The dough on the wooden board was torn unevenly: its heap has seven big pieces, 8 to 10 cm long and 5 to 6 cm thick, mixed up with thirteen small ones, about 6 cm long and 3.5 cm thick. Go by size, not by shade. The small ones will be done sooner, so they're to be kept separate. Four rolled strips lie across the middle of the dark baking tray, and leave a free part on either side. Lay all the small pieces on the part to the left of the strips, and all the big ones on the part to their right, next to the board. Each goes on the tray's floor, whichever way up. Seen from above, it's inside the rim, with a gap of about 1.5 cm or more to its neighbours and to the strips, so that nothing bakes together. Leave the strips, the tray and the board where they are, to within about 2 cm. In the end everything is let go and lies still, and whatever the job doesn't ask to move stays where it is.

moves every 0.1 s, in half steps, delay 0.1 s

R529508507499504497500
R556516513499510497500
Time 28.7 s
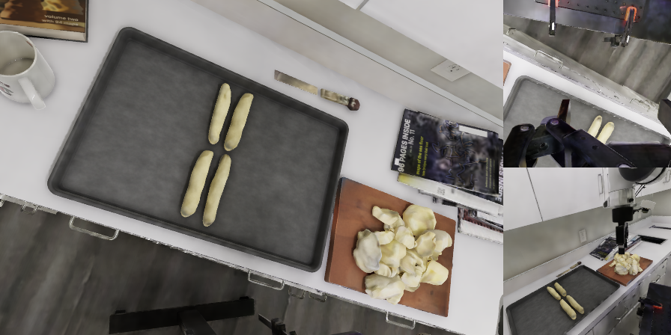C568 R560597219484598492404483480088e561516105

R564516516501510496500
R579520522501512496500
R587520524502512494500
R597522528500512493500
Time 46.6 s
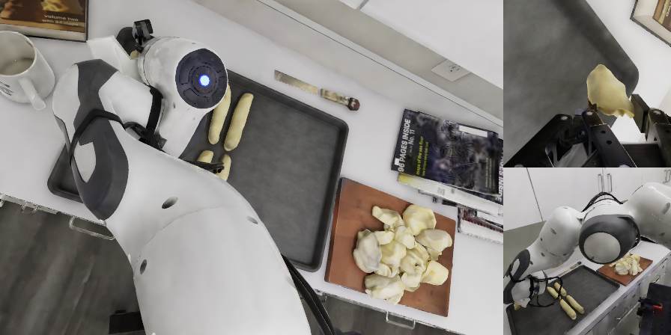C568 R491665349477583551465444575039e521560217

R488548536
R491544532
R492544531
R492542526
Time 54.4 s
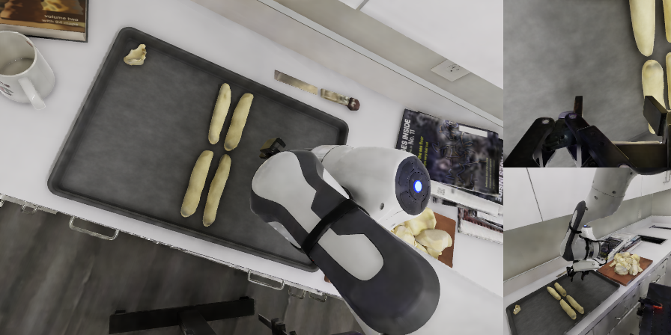C568 R564658292489596525420477555064e552519194

R577486457492488494500
R585486451490486493500
R573488462492488494500
R576486462492488494500
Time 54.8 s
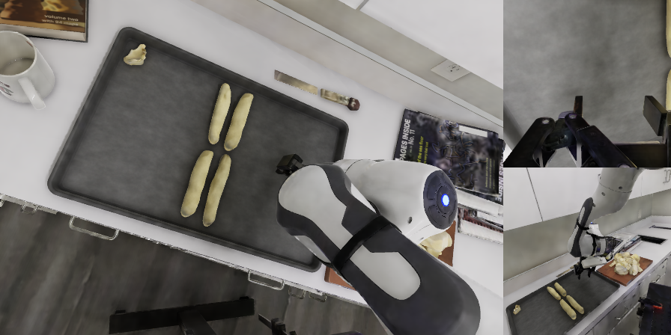C568 R573658285491597521415481550064e555517191

R578486458490488493500
R587486452490486493500
R573486462492490494500
R576486462491488496500
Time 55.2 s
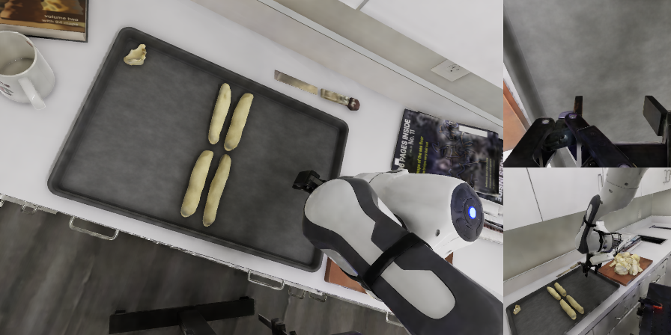C568 R583658278492598517412485544064e558515188

R578486458489488495500
R589486453490486493500
R578486463492490494500
R580486459492490494500
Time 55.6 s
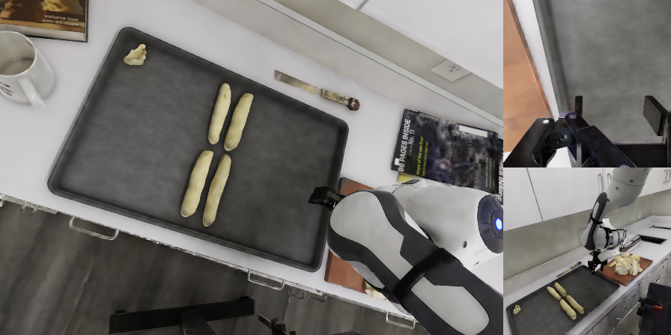C568 R592657271494599513408489538064e561514185

R582484456490488493500
R590484452488486492500
R579484461492490494500
R582484461491490496500
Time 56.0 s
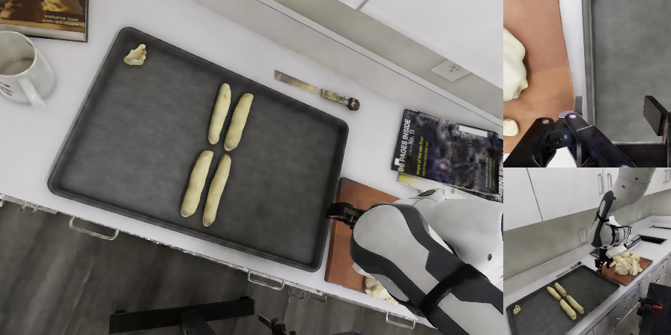C568 R601657264496599509405493532064e563513183

R584484457489488495500
R589484453489488495500
R582484461490490493500
R575484466492492494500
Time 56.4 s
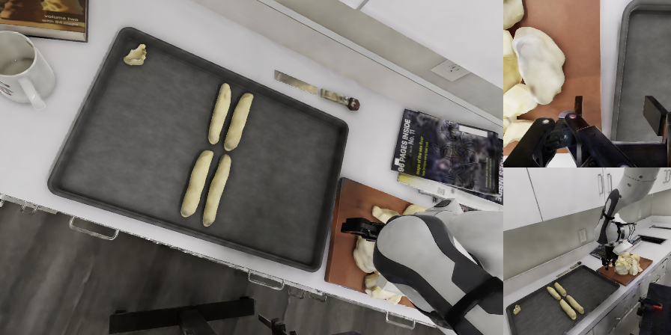C568 R610656257497600505403496526064e565512181

R567486472493492496500
R559486477493494496500
R555486479493496496500
R550486483493496496500
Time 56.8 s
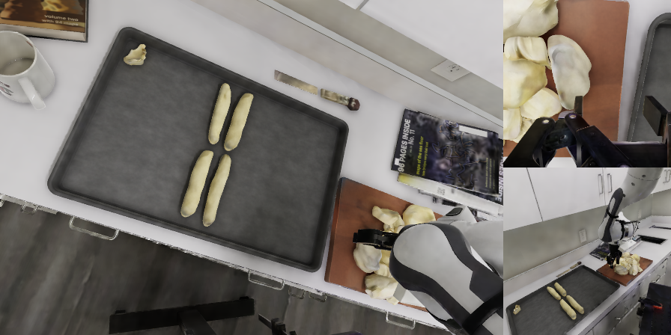C568 R616656253498600503402498521064e567512180

R546486485493498496500
R545486487495498497500
R545486489495498497500
R547486488495500497500
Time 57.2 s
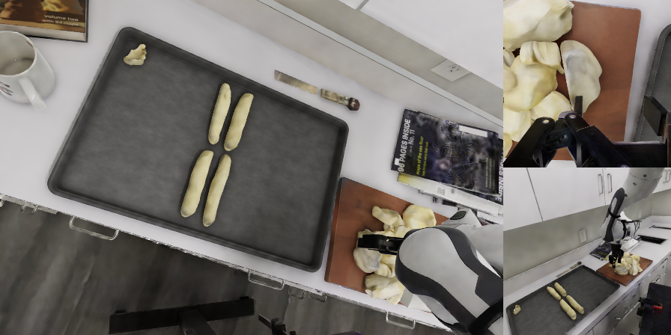C568 R618656251499600502402498519064e567512180

R545484489495500497500
R540484493
R535484497
R532486499
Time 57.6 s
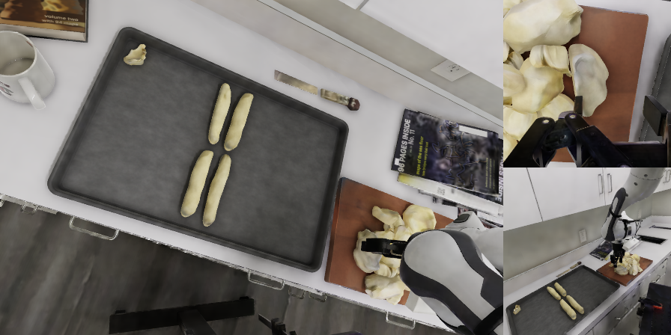C568 R620656249499600501402499518064e568512179

R531486501
R529488503
R523490506
R513496506
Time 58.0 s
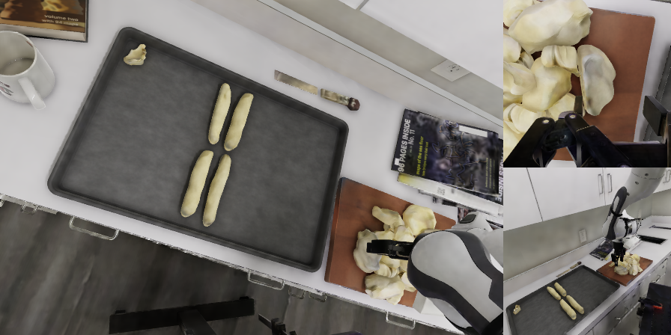C568 R624654249500600500402500517064e568512179

R504500505
R498504503
R498506503
R498506503
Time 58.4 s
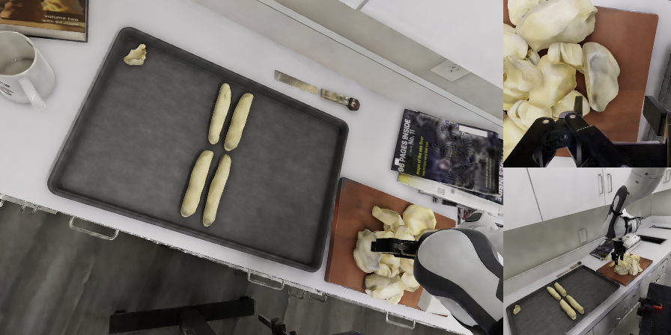C568 R624653249500600500402500518064e568512179

R498506503
R498506503
R498504503
R498504503
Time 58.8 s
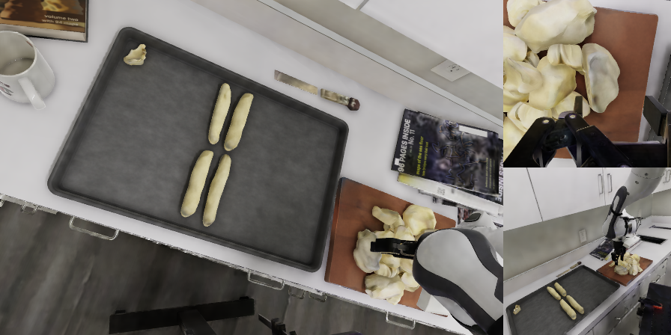C568 R624654249500600499402500519064e568512179

R499502504
hold
hold
hold
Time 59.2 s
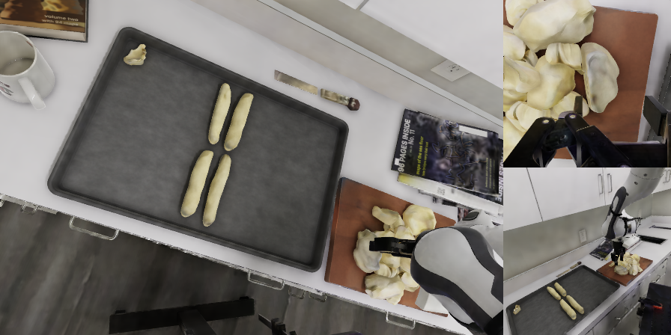C568 R624654249500600499402500518064e568513181

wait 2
R500516500500490500500
R501534503500480500500
R502558504500480500500
R505578503502482501500
R508582503502488501500
R512580501503492499500
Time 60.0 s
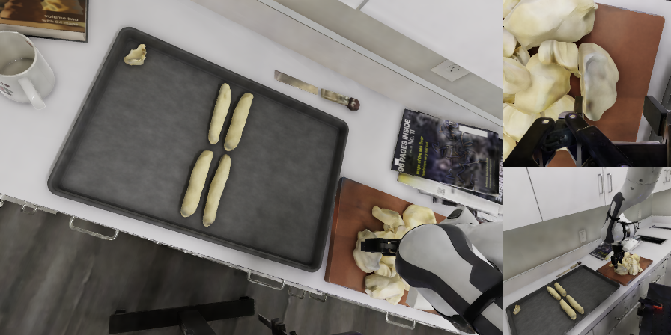C568 R622663249500600498401500511064e569516186

R512568503503494499500
R512556503503494499500
R511540505504496501500
R511528505504496501500
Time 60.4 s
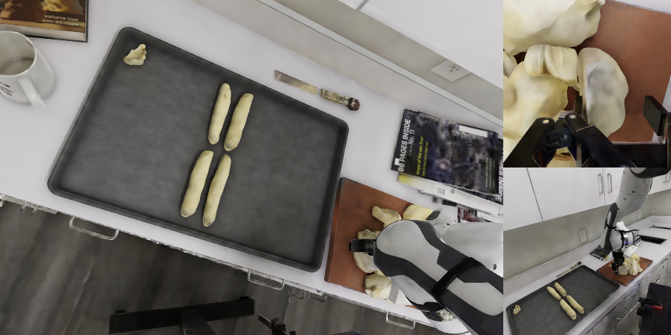C568 R623672249500600497401501510064e571520193

R511514505504496501500
R511506502504496501500
R509502504504496501500
R509500501504496501500
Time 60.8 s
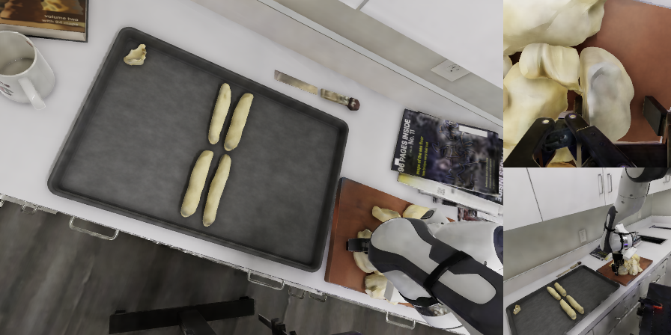C568 R623674250500600497401501510064e572522195

R507500500504496501500
R507500500504496501500
R506500499504496501460
R504500498502498501460
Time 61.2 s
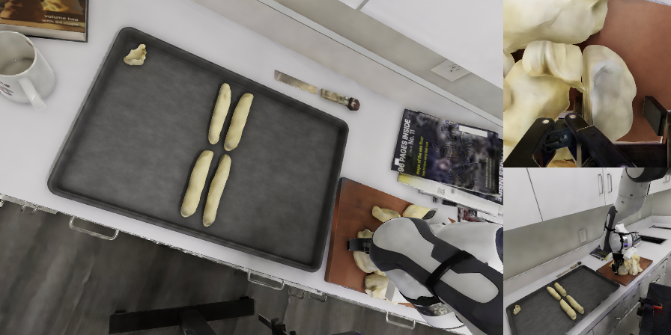C568 R624674250500600499400500509061e573522194

R501500498502498501460
R498500499500500500460
R493502500500500500460
R493502500500500500460
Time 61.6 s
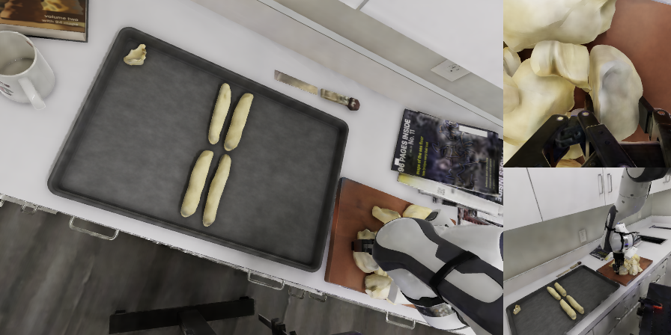C568 R625674250500600500400500509045e573522194

R493502500500500500460
R494502498
R494502498
R494502498
R494502498
R494488498
R494476498
R494448498
R494422498
R496390495
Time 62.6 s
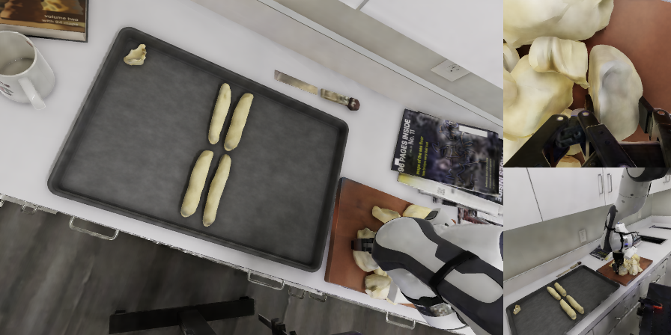C568 R624672251501600500400501507045e572520192

R496368488
R497392483
R496424478498506503490
R493458474496506502490
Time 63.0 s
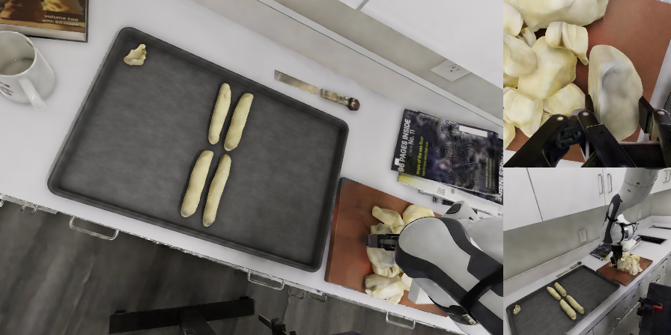C568 R624658253500600502400500506045e570515186

R495478475494504501490
R497484479494504501490
R499484483496504499490
R502482487
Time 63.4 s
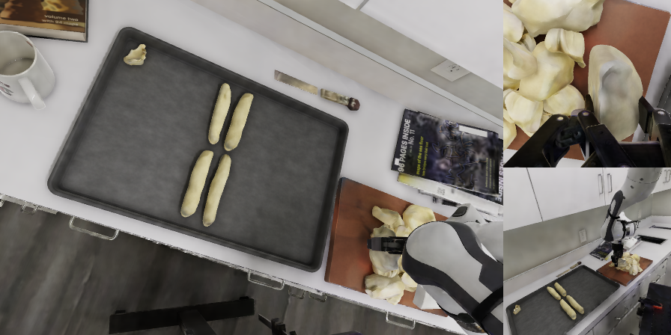C568 R624657251500600500400500507045e569514183

R501484491
R499488494
R499494497
hold
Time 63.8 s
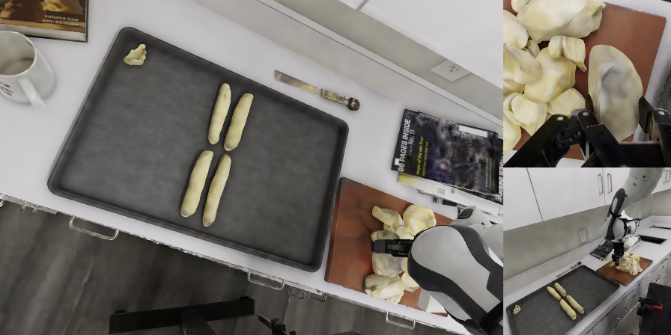C568 R624655250500600500400500509045e569513181

hold
R501504503
R501504503
R501504503
R502504501
R503504502
R503504502
R503504502
R503504502
R503504502
R503504502
R503502502
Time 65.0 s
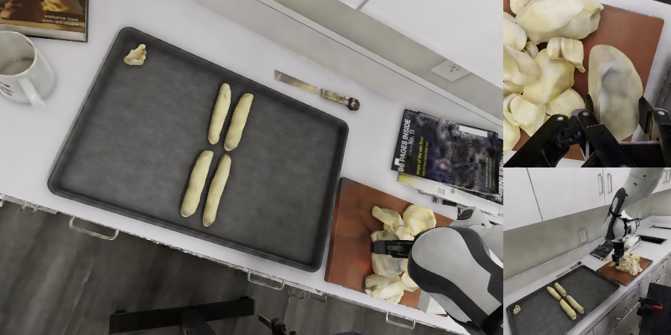C568 R624655249500600500400500508045e569513181

R502500504
R504500505
R504500505
R486502524502488497490
R467504546506478494490
R450506565507466493490
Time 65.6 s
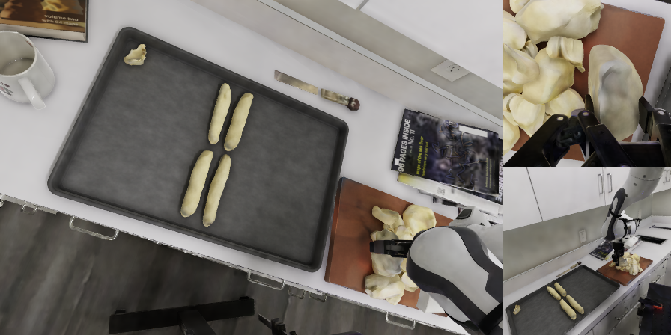C568 R622655251501600500400501506045e568513181

R438508574508458491490
R450508561507462493490
R453510560507460490490
R455508561507458490490
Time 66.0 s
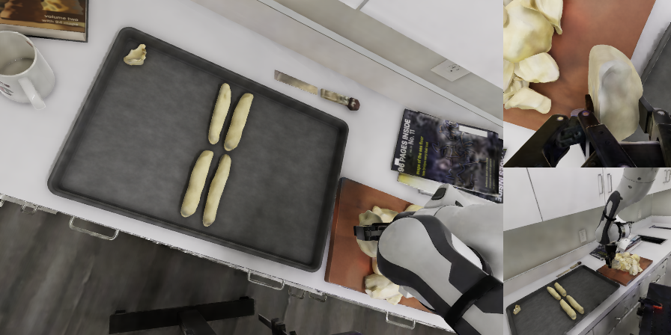C568 R613656261504600505401505489045e566514184

R462506554506464492490
R456508559506462492490
R452508564505460489490
R461508556505464489490
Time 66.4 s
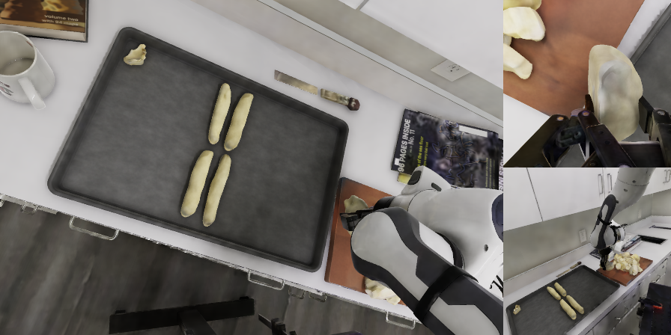C568 R606657270508599509405510472045e563515187

R455508561505462489490
R452508564506458487490
R460506557505464489490
R456508562503462488490
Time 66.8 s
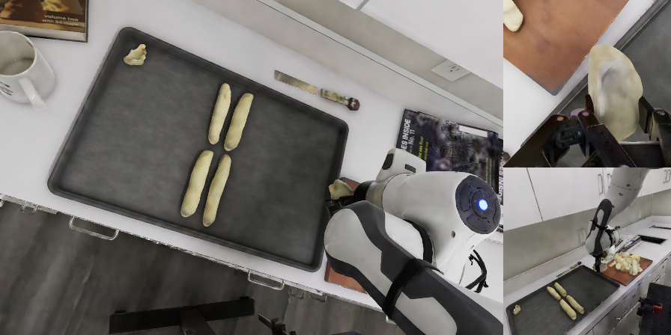C568 R598658278511598513411516457045e561517190

R453508567504460486490
R460508560503464488490
R455512564503462488490
R455516568503460485490
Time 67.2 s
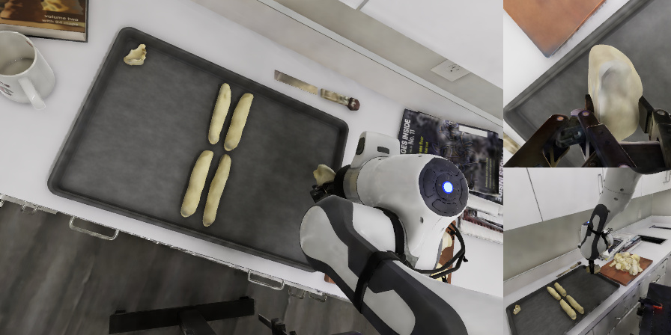C568 R590659287515597517421522443045e558519194

R463514559503466488490
R464526565502466487490
R468536565502466487490
R480534556502470487490
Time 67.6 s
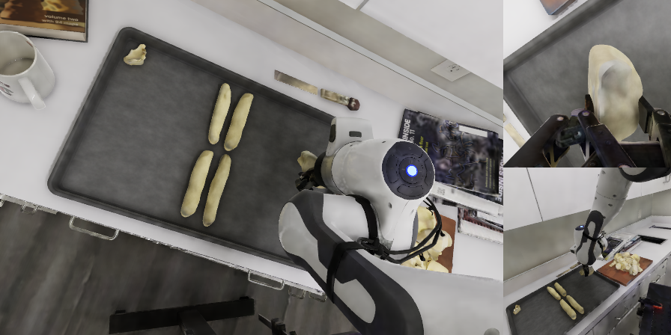C568 R583662295517596521432527432045e555523199

R490542548502478489490
R501546539501484491490
R508544534502486494490
R511534527501488496490
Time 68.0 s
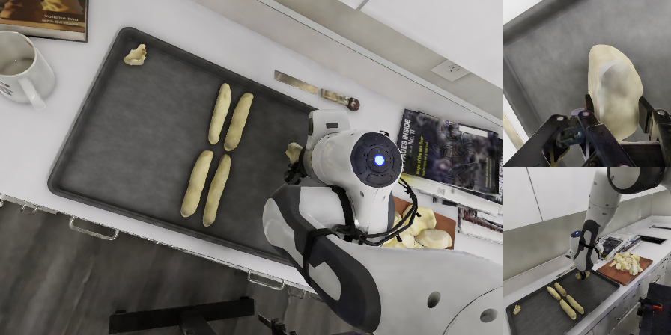C568 R581669301519595523438530427045e553529205

R512528522501490496490
R511522519501492498490
R511520517501494498490
R512518515
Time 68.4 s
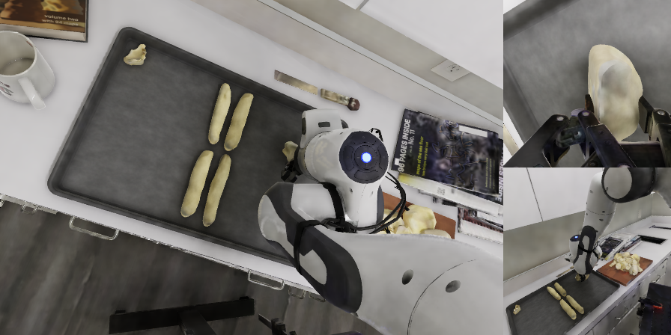C568 R582672302520595523440530426045e553532208

R511516512
R509518511
R509518511
R507514512
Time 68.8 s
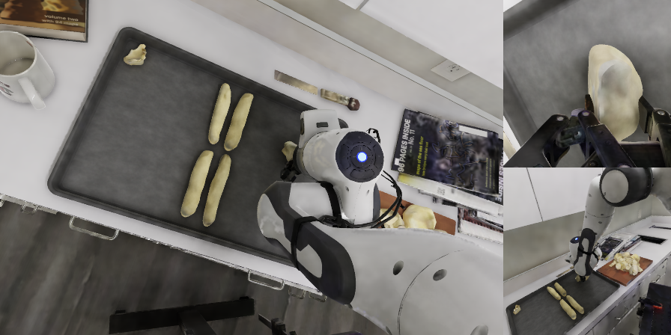C568 R582675303520595523440531426045e553534210

R507510512
R505504511
R503502509
R503500507
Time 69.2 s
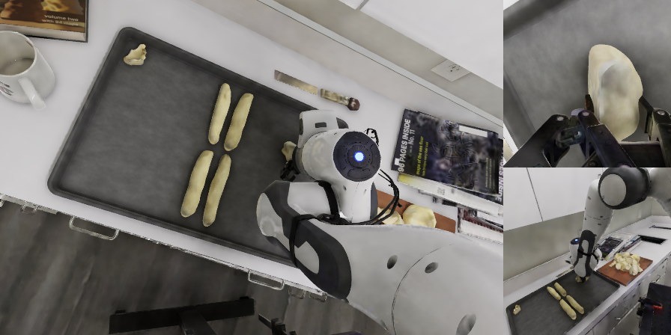C568 R583676303520595523440531426045e553535211

R503500507502494501515
R502500504500496500515
R503500502500498500515
R502500501500498500509
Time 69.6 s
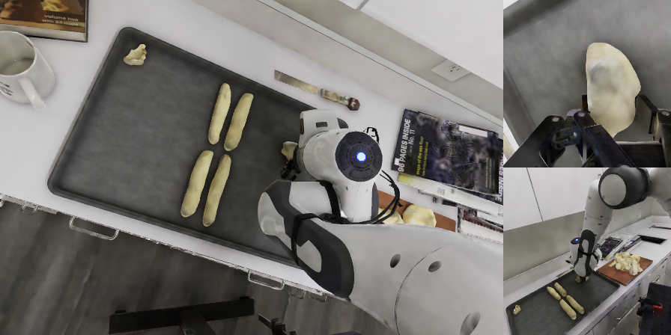C568 R583676304520595524441531425060e554535211

hold
R497504498
R498504496
R498504496
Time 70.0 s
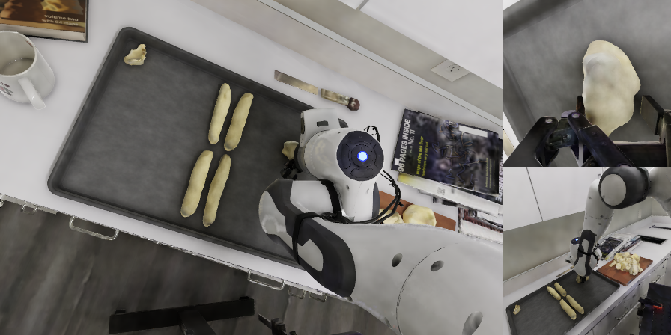C568 R583676304520595524442531425060e554535211

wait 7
R496488495
R494476491
R491448484
R487422477
R514402454497500505500
R544394431493502510500
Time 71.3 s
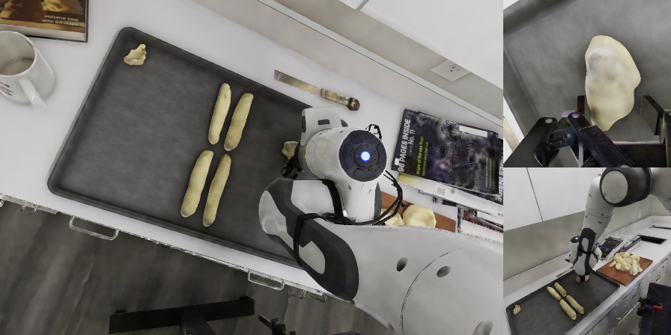C568 R582671305519595526442532425060e555531208

R570412420493502514500
R583432418492502516500
R584452421492500516500
R578466427492500516500
